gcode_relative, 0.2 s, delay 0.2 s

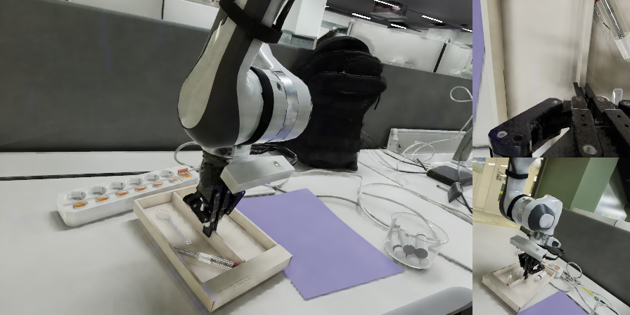R 493 97 38, 1 0 -100, -25 97 0, 5. Camera 69 318 382, 80 -47 -37, -44 -88 17

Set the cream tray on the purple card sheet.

G91 G1 X-0.6 Y-26.5 Z-0.1 A0.0 B-0.1 C-1.6 S0.5
